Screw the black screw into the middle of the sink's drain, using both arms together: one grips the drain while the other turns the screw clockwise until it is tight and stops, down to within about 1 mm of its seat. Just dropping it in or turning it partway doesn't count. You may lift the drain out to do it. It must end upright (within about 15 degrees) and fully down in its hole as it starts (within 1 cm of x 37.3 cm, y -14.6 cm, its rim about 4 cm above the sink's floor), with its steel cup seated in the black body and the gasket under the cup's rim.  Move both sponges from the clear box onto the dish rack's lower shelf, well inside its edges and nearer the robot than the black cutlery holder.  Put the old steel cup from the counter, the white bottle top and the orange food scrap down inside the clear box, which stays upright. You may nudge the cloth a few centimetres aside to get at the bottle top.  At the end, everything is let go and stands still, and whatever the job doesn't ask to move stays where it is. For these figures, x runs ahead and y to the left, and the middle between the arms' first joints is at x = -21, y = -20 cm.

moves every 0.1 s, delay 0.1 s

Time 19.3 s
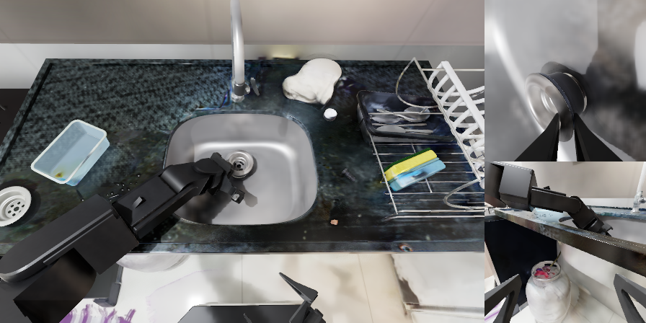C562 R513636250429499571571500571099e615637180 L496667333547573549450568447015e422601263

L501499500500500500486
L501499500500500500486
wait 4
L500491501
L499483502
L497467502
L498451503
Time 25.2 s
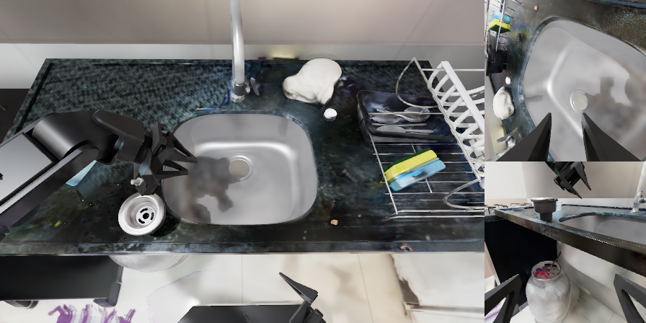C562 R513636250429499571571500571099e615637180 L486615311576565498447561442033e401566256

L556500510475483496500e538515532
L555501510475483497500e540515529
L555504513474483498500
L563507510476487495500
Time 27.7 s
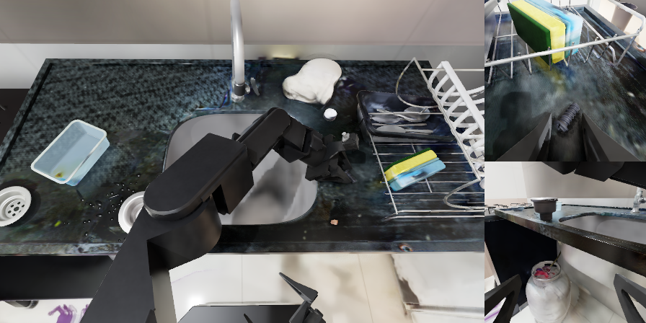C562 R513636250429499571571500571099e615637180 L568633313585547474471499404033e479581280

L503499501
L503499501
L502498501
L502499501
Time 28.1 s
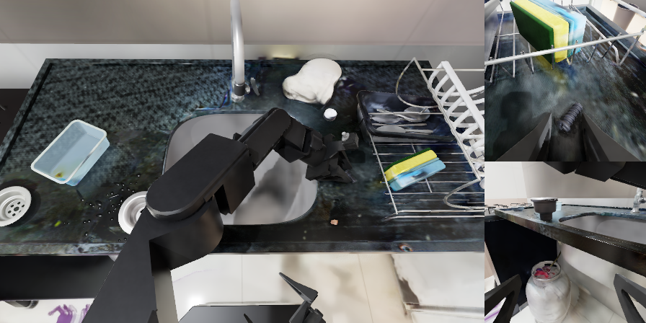C562 R513636250429499571571500571099e615637180 L568633313585546474472499404033e480581280

L502498500501500500467
L502499500501500500467
L501498498500501500482
L500499500500500500485
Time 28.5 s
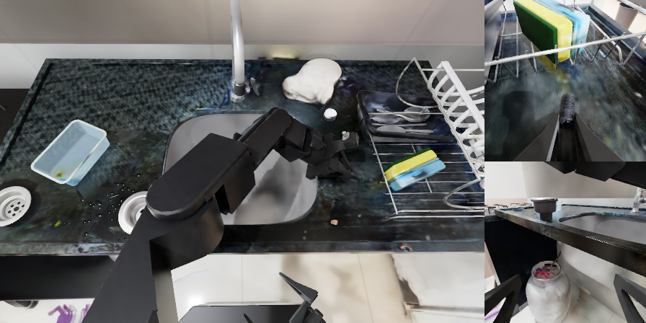C562 R513636250429499571571500571099e615637180 L568633313585547475472500404016e480581280

L501499500500500500485
L501499499501501500485
hold
hold
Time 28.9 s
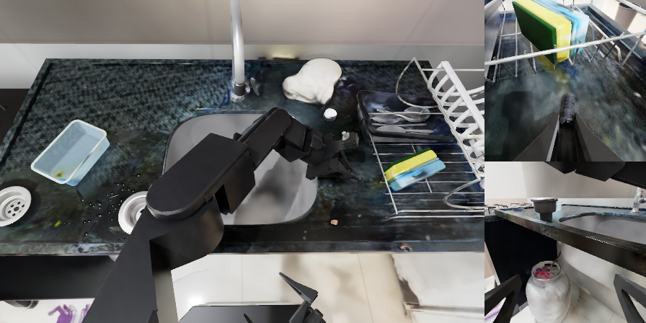C562 R513636250429499571571500571099e615637180 L568633313585547475472500404016e480580280

hold
hold
L496494502
L492487504
L475479505502499499490
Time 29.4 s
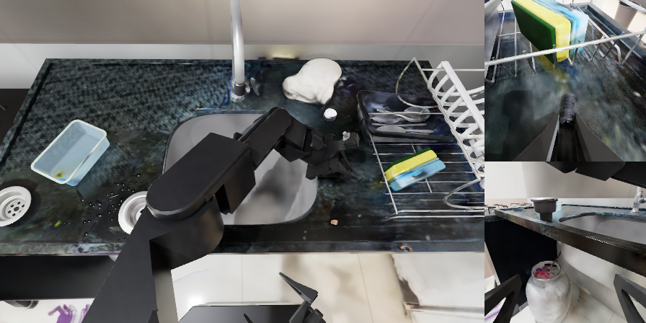C562 R513636250429499571571500571099e615637180 L568632312583549474471499404016e475580280

L463470506506499498490
L436477501514499498490
L428485489520499498490
L426485474522503497490
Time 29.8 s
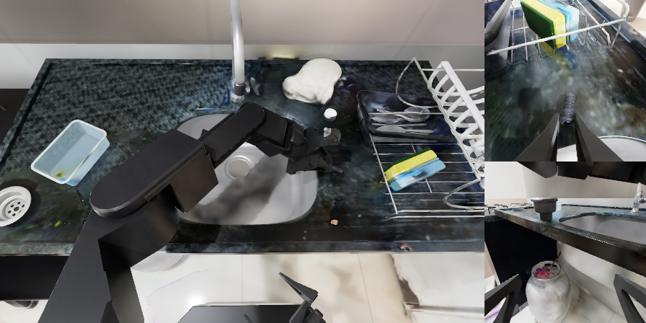C562 R513636250429499571571500571099e615637180 L548627315583554486474515405016e452581278

L426486468523504497490
L424482470523509500490
L427476475523513502490
L441474482522519505490
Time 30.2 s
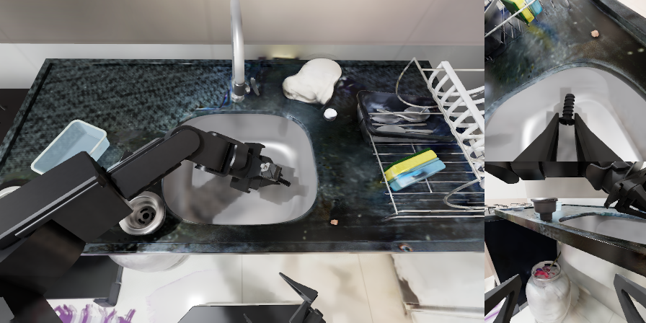C562 R513636250429499571571500571099e615637180 L517627305579561496463542417016e421579269

L450469484521524508490
L456467489520525510490
L456472488519526512490
R492493503 L454480486517526514490
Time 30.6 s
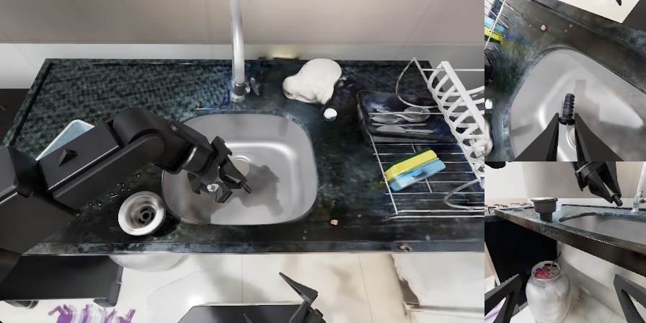C562 R513637250430500571571500570099e613639181 L496616300562577486426553458016e409563263

R485486506 L455480485517526514490
R466470512 L454480485517525514490
R453458517503499502500 L453481484517525514490
R444452524504499505500 L453482484517526514490
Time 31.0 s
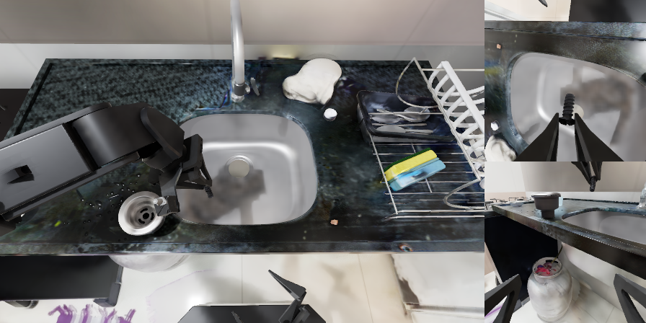C562 R502631254430504571571500570099e602644184 L481610297542590488409542498016e403548257

R444459525504500504500 L453482483516526513490
R448472528505500503500 L454482484516525513490
R449483530504499503500 L453483484517524513490
R456493533505500502500 L465502485510515508490
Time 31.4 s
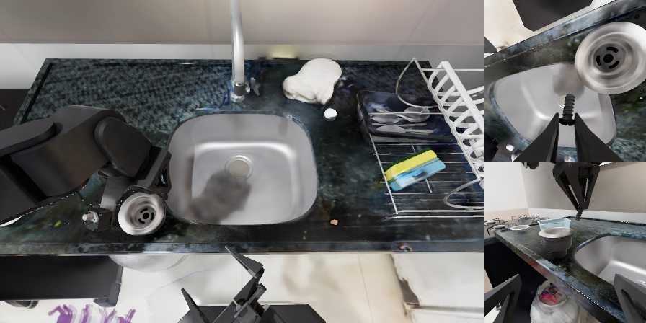C562 R482618264430495572572502570099e578652197 L463604292520598501412518543016e396539246

R459496534505501502500 L476520485503505503490e486501481
R466500529504501501500 L488523489e495502493
R472500525503500501500 L493515492
R482501518e490495526 L497505498
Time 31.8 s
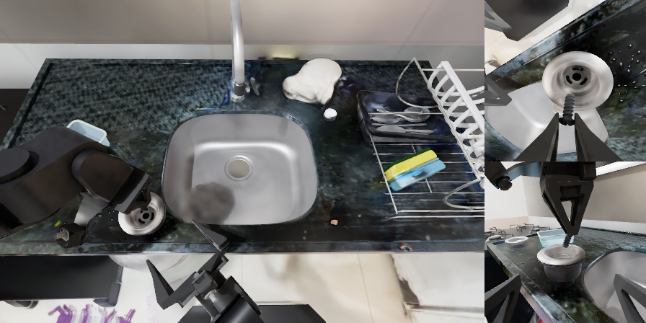C562 R467616274431489571572501570099e565652207 L457610289517599503413513548016e392538241

R488500513502500500500e496495524 L497503498
R493498505503499499500 L497503497
R497502501 L497502497
L497501497
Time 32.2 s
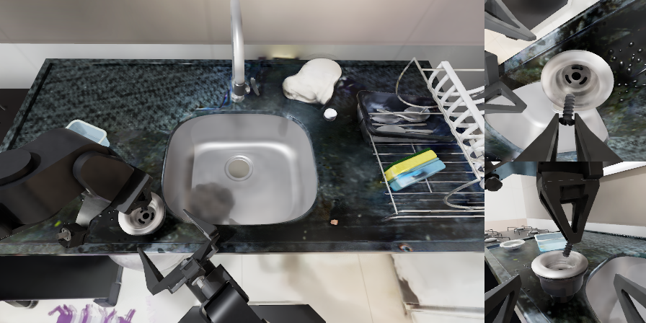C562 R465616277432488572572501569099e562651212 L457610289517599503413513548016e392538241

L497501497
L498501498
hold
hold
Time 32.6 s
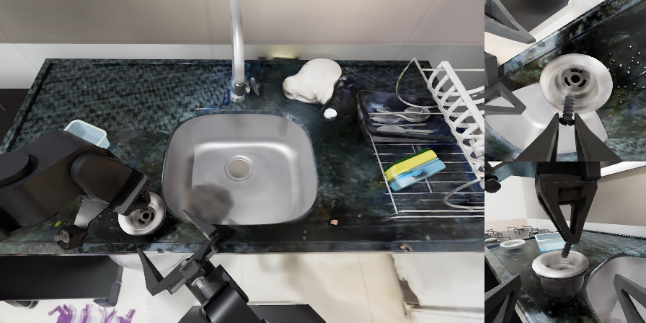C562 R465616277431487571572501569099e562651213 L457611289517599503413514548016e392538240

hold
hold
hold
hold
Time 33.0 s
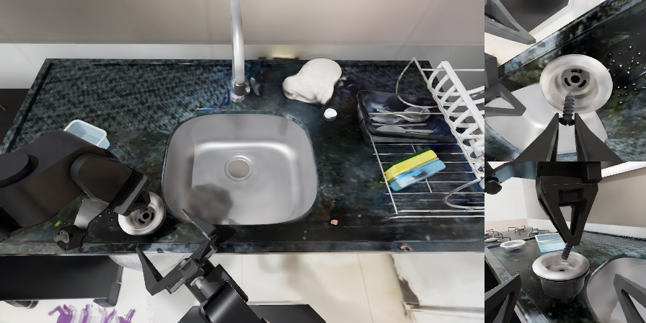C562 R465616277431487571572500569099e562651213 L456611289517599503413514547016e391538240

R496501502
R493501503
R486502508
R479499511e485494520
R477499515e484491526
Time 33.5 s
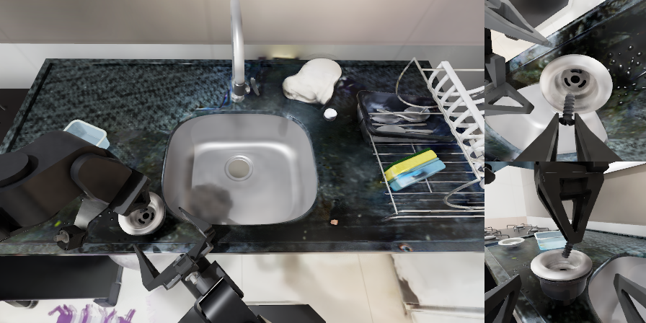C562 R459617281431488572572501569099e559650217 L456611289517599503413514547016e391538240

R478500516
R483503515
R490502509e495493516 Le500500500
R493500509e498492519
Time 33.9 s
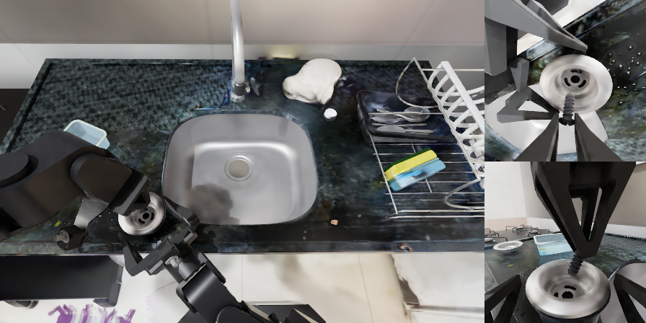C562 R453617286431488572572501569099e555647225 L456611289517599503413514547016e391538240

R492498505
R495502505
R498503502
Re501498505
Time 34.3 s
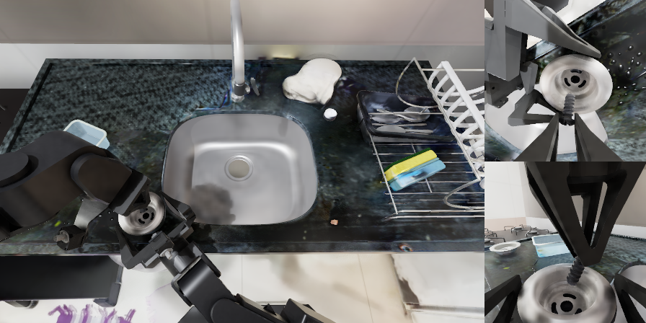C562 R452618287431489571572500569099e554645228 L456611289517599503413514547016e391538240

R499497500e501498505
R499497499
R500500500500500500495
R500500499500500500495
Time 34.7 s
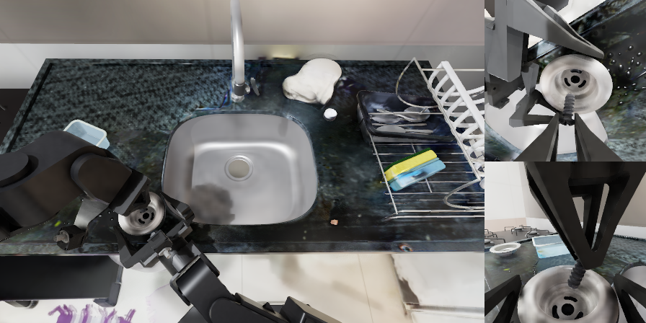C562 R452617288431488571572500570095e554645229 L456611289517599503413514547016e391538240

R500500500500500500493
R500500499500500500493
R500500500500500500493
R500500499500500500493
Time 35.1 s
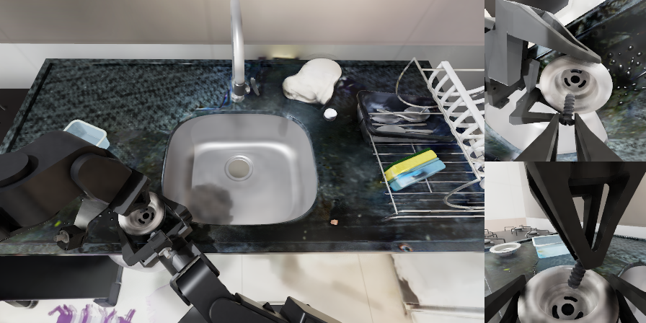C562 R452617288431488571572500570088e554645229 L456611289517599503413514547016e391538240

R500500500500500500495
R500500500500500501495
R500500499500500500506
hold
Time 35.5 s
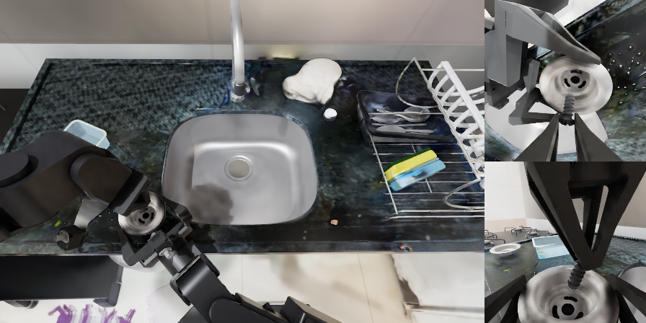C562 R452617288431487571572500570087e554645229 L456611289517599503413514548016e391539240

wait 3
L499502499
L498505499501500499490
L496510497502500498490
L494514496503499498490
L495514496
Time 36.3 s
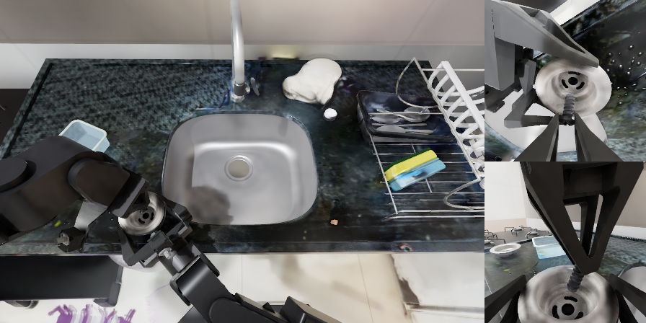C562 R452617288431488571572500570087e554645229 L455614289519598507413514547016e390540239

L498514496
L500511498
L500509499
L500507500
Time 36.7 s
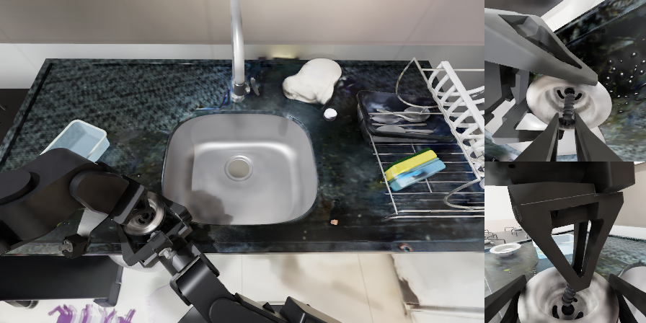C562 R452617288431488571572500570087e554645229 L454617288520598507413514547016e389542239

L500507501
L500507501
L500507500
L501506500
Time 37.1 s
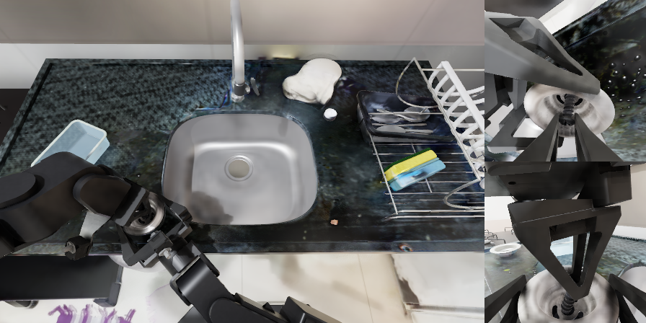C562 R452617287431488571572500570087e554645229 L455619288520598507413514548016e389543239

L500505500
L500504500e499506501
L500504501e499506501
L502502501
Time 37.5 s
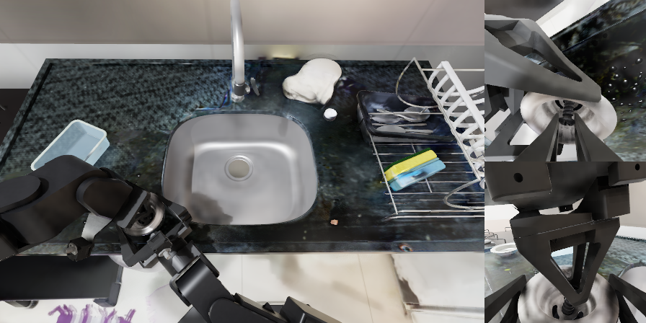C562 R451617287431488571572500570087e554645229 L454622287519598506413514548016e389544239

L502497503
L502497503
L502497503
L501498503
L500498502
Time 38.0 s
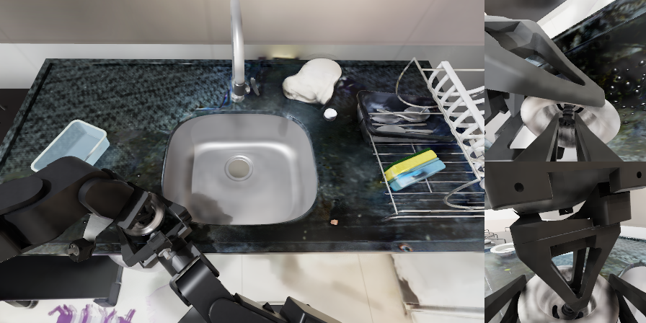C562 R451617287431488571572500570087e554645229 L455621287519598506413514548016e389545239

L500499502
L500499502
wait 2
R500500500500500500490 L500499500501500498490
L500499499502500497490
L499499499505500496490
Re504496510 L499501497507499494490
Re504495512 L498502496508499492490
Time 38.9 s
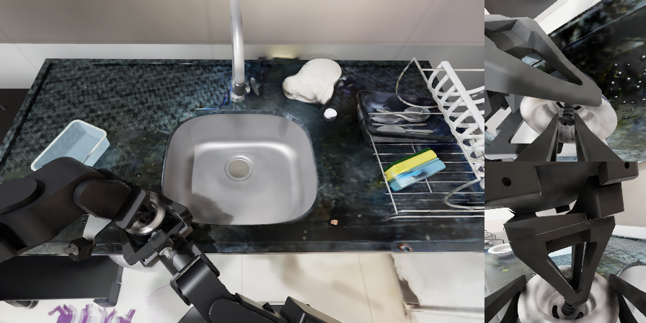C562 R452617288433488573573502568087e554645230 L455621288525596513414516549016e387546236

R497500497 L498502494508500492490
R498501498 L497503494507500493490
R499500498 L498503494507500493490
L498503495506499494490
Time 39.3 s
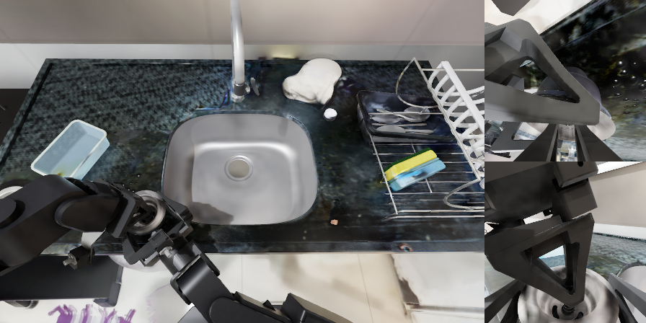C562 R452617288432488572573500569087e555643232 L454621288535591524416519551016e383548230

Re504494512 L498502495504499495490
Re504494513 L500502496503500497490
L499504495501500498490
L500503496
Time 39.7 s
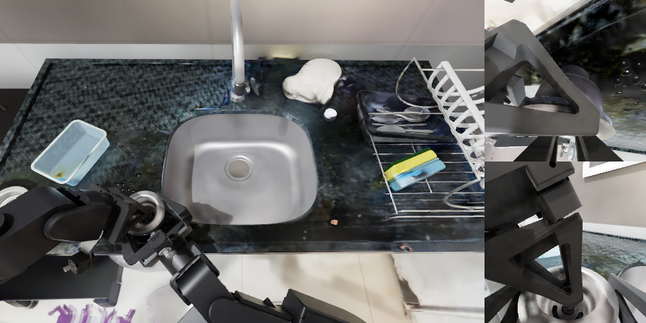C562 R452617288431488572572500569087e556642235 L454621287539587529417520551016e381550226

L499503496
L499503496
L499504496
L499503496500500500514
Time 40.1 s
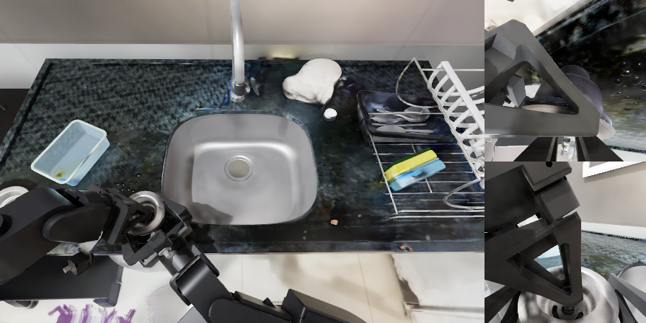C562 R452617288431488572572500569087e556642235 L454621287540587529417520552016e381550226

L499503497499500500510
L499503498499500500508
L498502499
L499502500
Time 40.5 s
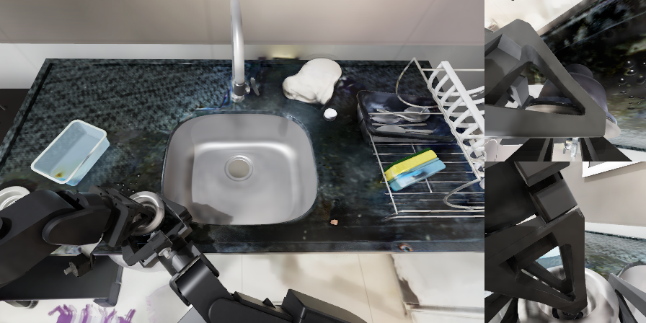C562 R452617288431488572572500569087e556642235 L455621287541587530418521553024e381550226

L499502500
R500502501 L499498501
R500504500 L499494501
R500505500 L499487502498496502500
R501505500e503497506 L500479503496494504500
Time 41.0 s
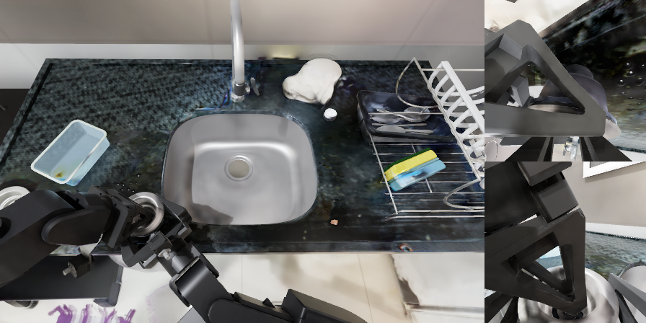C562 R451617286430488570571500570087e556642235 L454621286538588527415522549024e382549227

R502504503e503496508 L504481504492489509500
R503503505 L506487504487483514500
R506503507 L511489505487485514500
R505503507 L511488505488487513500
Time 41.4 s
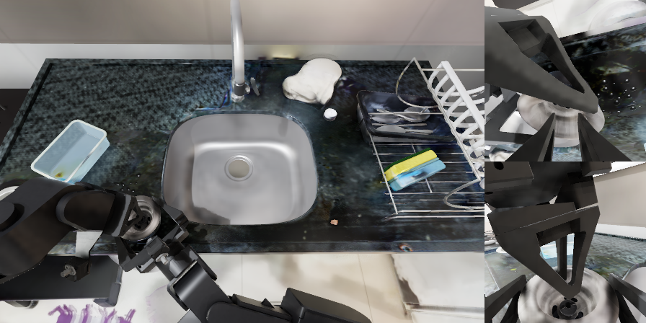C562 R450617285430487570571501571087e556641237 L451619285516598513403513520024e387545235

R504503506 L508490506490489511500
R504503505 L508490509494491509500
R503503504e503496508 L505492506496494506500
R502503504e503495509 L506492506498498503500
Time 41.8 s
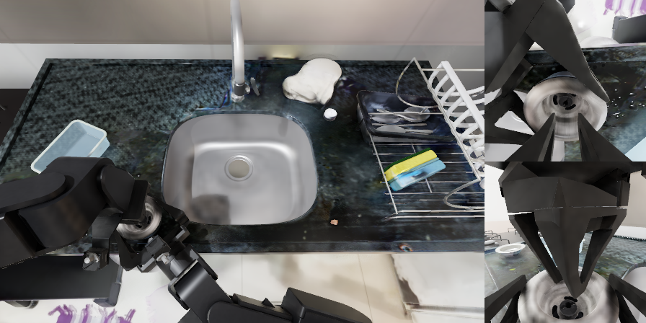C562 R452617287432487572572502569087e556641237 L452618285502600500400502503024e394542246

R499503500 L504493505
R497502497 L504494505
R497502497 L504494504
R497501498 L504494503
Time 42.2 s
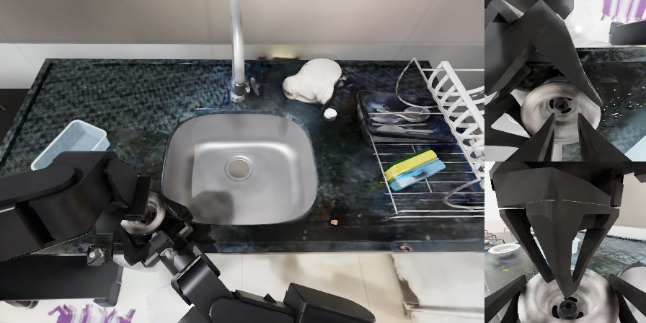C562 R452617288431487572572500569087e557640239 L452617285501600499400501502024e396541248

R497501497 L503495502
R497501498 L502498501
R498501498
R498501499
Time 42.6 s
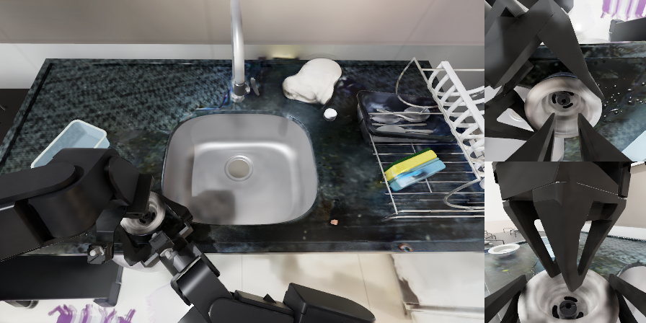C562 R452617288432487572572500569087e557640239 L453616286500600500400500503024e397540248

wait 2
L501503500
L501505500501499500500
L502512499500498500500
L503517498499497500500
L503520496
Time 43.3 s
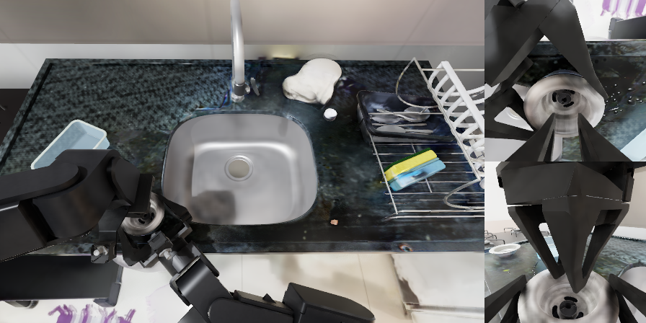C562 R452617288431487572572500569087e557640240 L453620286499600500400499500024e397541249

L503516499
L502510502
L502508502
L502506502
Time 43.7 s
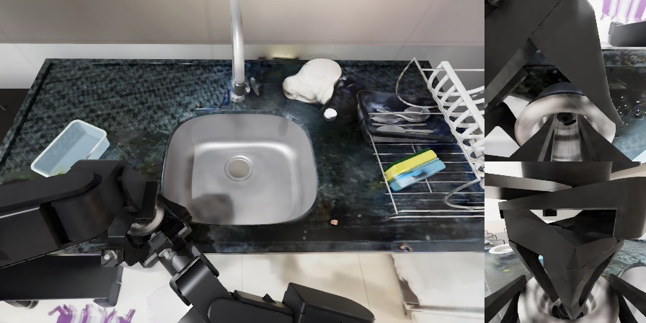C562 R452617288431487572572500569087e557640240 L453624286499600499400499499024e398545251

L502504501
L502503501
L502503501
L501503501500500499495
L501503501500500499495
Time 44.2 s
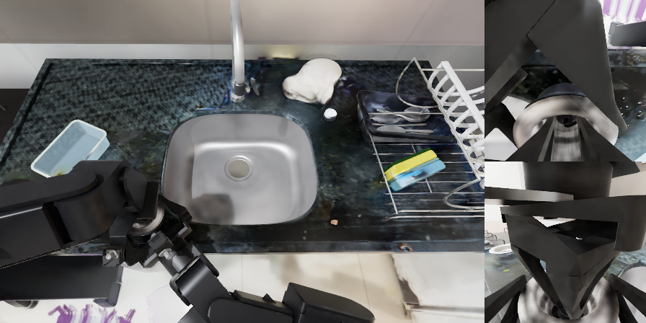C562 R452617288431487572572500569087e557640240 L453624286499600499400499499023e398545251

L501503500500499499490
L500503500500499500490
L499503500500500500491
L500503500500500500492
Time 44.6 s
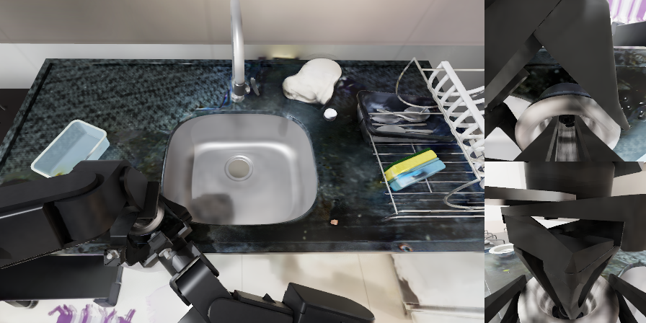C562 R452617288431487572572500569087e557640240 L453624286499600499400499498017e398545251

L500503500500500500495
L500503499500500500495
L499503500500515500505
L498504500500531500500
